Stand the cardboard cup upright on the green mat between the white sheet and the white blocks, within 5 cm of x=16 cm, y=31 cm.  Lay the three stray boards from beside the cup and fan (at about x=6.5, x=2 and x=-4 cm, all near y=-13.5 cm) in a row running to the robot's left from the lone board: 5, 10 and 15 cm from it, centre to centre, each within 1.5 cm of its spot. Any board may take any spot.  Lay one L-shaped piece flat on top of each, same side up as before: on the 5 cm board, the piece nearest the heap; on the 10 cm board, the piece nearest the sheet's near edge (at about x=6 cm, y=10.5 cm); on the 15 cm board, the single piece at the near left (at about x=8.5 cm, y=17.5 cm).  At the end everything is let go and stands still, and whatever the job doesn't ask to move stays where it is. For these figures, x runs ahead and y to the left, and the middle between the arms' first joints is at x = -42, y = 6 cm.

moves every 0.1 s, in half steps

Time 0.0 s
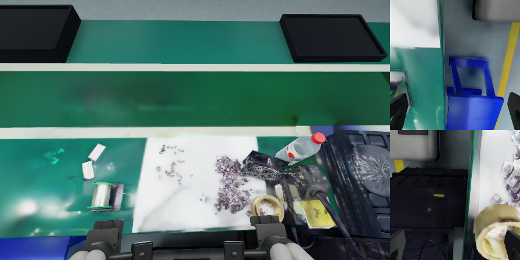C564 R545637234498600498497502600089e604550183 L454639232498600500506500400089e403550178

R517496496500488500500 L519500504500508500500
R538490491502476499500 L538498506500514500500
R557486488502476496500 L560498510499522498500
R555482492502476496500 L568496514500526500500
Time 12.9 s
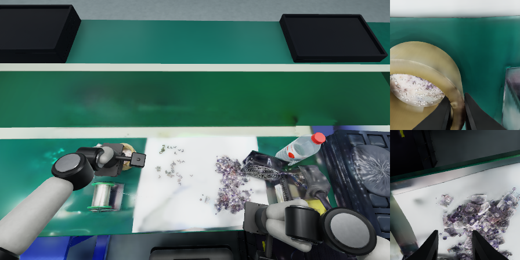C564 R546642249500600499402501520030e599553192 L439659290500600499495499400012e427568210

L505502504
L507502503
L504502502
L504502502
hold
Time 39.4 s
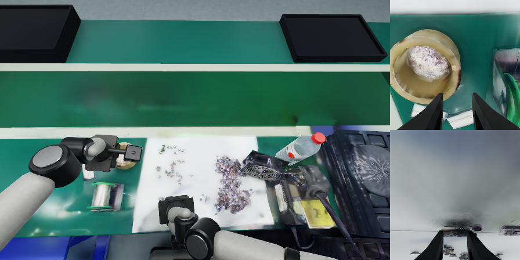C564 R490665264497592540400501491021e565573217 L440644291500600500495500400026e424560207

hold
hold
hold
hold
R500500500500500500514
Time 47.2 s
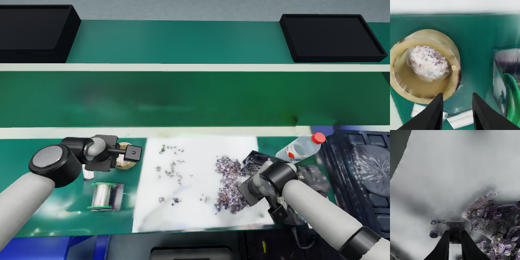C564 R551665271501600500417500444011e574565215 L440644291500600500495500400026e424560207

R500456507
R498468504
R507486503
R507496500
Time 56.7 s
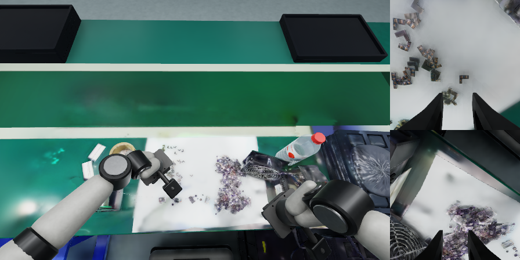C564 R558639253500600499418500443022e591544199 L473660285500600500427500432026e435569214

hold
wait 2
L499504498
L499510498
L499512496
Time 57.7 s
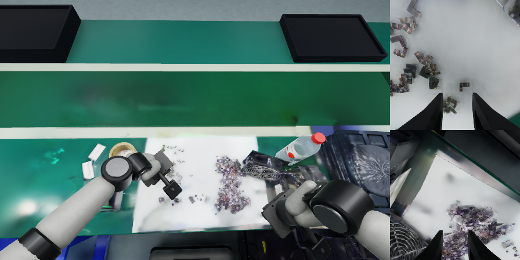C564 R558639253500600499418500443022e591544199 L473663284501600500427501432026e435571214

L498512494
L500510493
L499512491
L496512491
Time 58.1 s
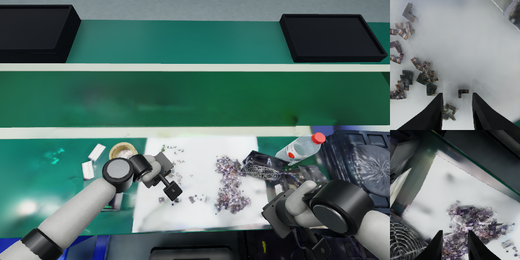C564 R558639253500600499418500443022e591544199 L474664284501600500427501432026e435571214

L495510493
L497510495
L496508498
L498508497
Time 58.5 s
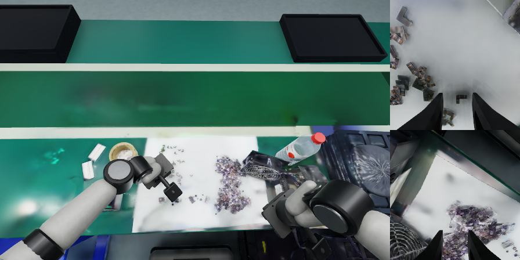C564 R558639253500600499418500443022e591544199 L474666283501600500427501432026e435572213

L498506497
L498506497
L498506497
L498508497
L497508495
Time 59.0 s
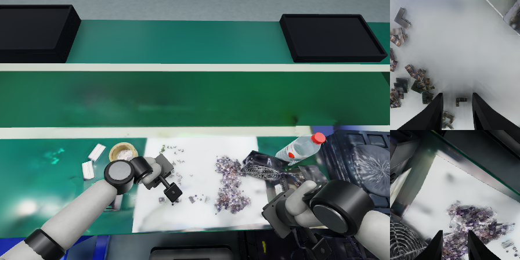C564 R558639253500600499418500443022e591544199 L474666283501600500427501432026e435573213

L497508495
L498506497
L498506497
L498506497
L498506497
L498506497
L498506497
L498506497
L498506497
L498506497499500503495
L498506497499500503495
L498508497499500503492
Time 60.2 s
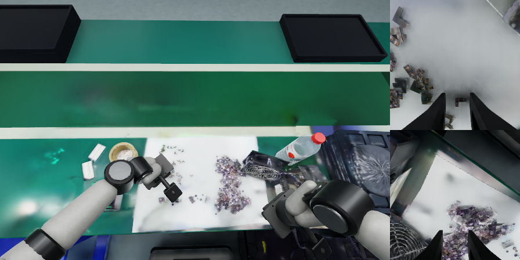C564 R558639253500600499418500443022e591544199 L474667283501600500426501432021e435573213

L499506496498498501492
L499506496500498500492
L499506496500500500494
L499506496500500500495
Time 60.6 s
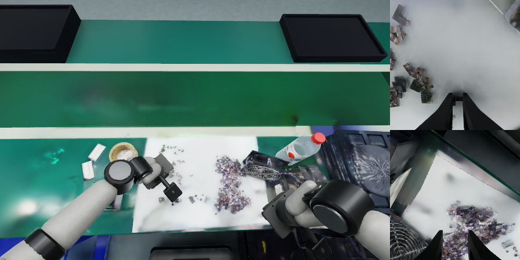C564 R558639253500600499418500443022e591544199 L473667283501600500427501432008e435573213

L501506494
L501506494
L499506496
L498508494
L501502494498500501495
L499496496498500501495
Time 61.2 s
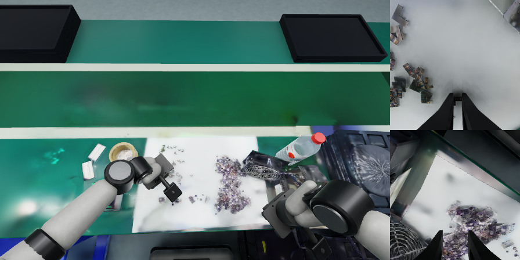C564 R558639253500600499418500443022e591544199 L473667283501600500427501432007e435572213

L498490494498500501495
L497482495498500501506
L496478498
L488474503
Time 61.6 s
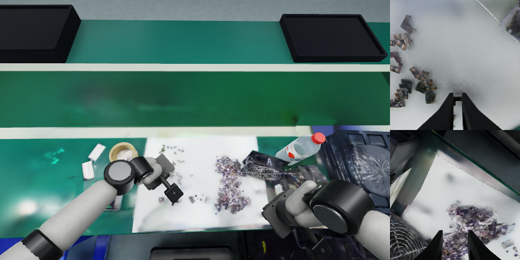C564 R558639253500600499418500443022e591544199 L475664282501600500426501433007e435571213

L491482501
L492490498
L492496496
L491496497
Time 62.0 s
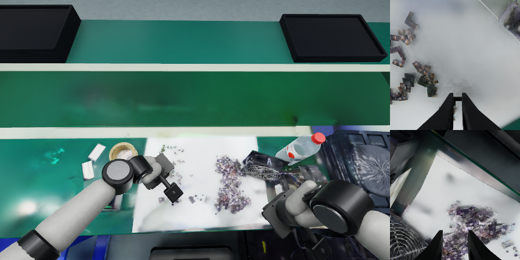C564 R558639253500600499418500443022e591544199 L474663282501600500426501433007e434570213

L492496498
L492496498
L494496499
hold
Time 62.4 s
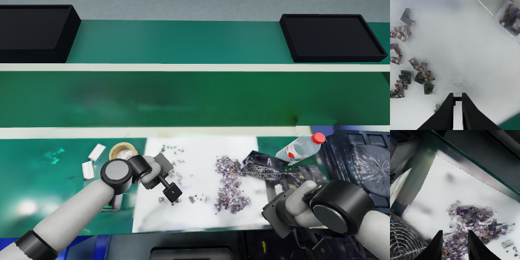C564 R558639253500600499418500443022e591544199 L473663282501600500427500432007e433570213

hold
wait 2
L503492486
L507482471
L510478452
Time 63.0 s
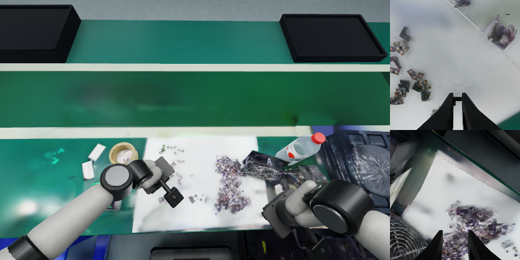C564 R558639253500600499418500443022e591544199 L475661277500600499426500432007e431568211

L507480447
L502488457
L500498468
L505502472
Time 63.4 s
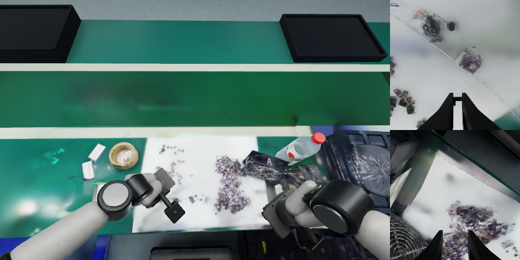C564 R558639253500600499418500443022e591544199 L476659268499600499427499432007e426564208

L508504470
L509504477
L505502487
L504506495
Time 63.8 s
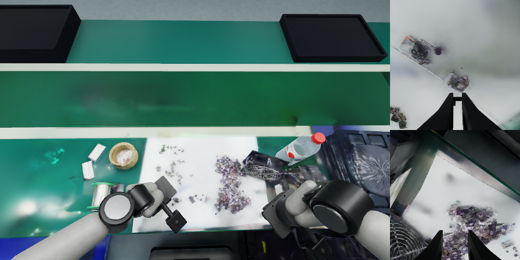C564 R558639253500600499418500443022e591544199 L477660263499600499426499432007e424563206

L503510501
L502514503
L504514502
L503518501
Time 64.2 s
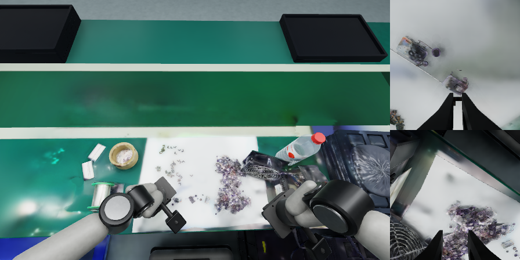C564 R558639253500600499418500443022e591544199 L477661263500600499427499432007e424564206

L506516501
L507514503
L507510503
L507506503
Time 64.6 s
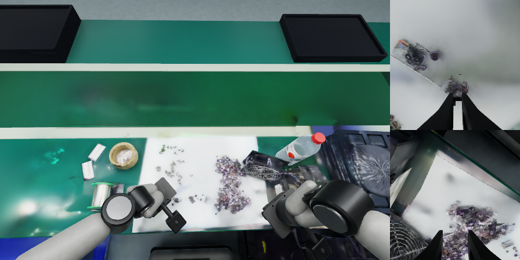C564 R558639253500600499418500443022e591544199 L477663263500600499427499432007e424565206

L507504503
L507504503
L507504503
L503504501
